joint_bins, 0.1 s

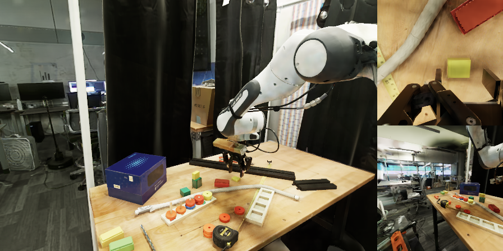R joints -13 30 -12 -105 8 136 60, 593 -264 36, 1 0 -100, 100 2 1, 53. Camera 134 472 482, 70 -67 -25, -70 -72 -2

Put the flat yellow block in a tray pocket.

128 129 128 129 128 128 128 162
